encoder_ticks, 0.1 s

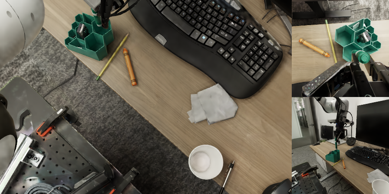R joints 24 42 -5 -82 9 106 16, 595 243 189, -32 0 -95, 0 100 0, 18. Camera 408 -121 1052, 13 13 -98, 71 -70 0
2317,2523,1992,1116,2149,3255,2227,18

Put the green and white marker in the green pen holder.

2314,2545,1994,1109,2152,3287,2220,0
